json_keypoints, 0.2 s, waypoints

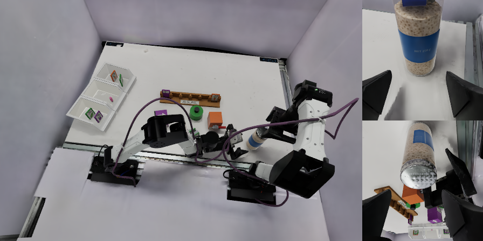R 183 -326 183, -1 -1 -100, -95 32 1, 75. L 165 -264 51, 28 -96 -1, -96 -28 0, 83. Camera -198 5 891, 47 3 -88, 11 -99 2
{"right": {"points": [183.8, -325.2, 303.1, 228.1, -341.0, 182.8, 137.7, -310.8, 183.3]}, "left": {"points": [131.2, -149.3, 52.3, 115.7, -278.9, 51.1, 214.4, -249.9, 51.5]}}

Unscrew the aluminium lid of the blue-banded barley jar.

{"right": {"points": [184.4, -324.2, 295.7, 230.1, -339.7, 176.1, 140.8, -310.0, 175.2]}, "left": {"points": [134.7, -156.0, 50.0, 118.7, -285.7, 46.6, 218.3, -256.5, 47.4]}}
